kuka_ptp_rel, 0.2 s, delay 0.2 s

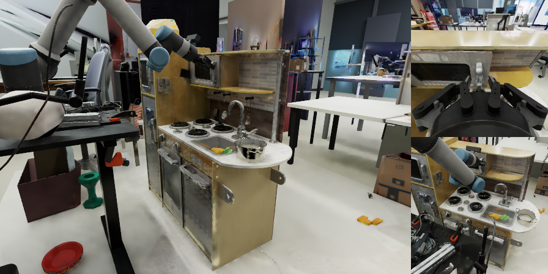R joints -197 -53 104 -200 -72 -11, 781 -16 417, 86 5 -50, 6 -100 0, 46. Camera 150 -1117 437, 46 84 -30, 87 -48 0

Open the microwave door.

PTP_REL {A1 0.07, A2 0.27, A3 -0.34, A4 0.07, A5 -0.06, A6 0.04}
GRIP(46.2)
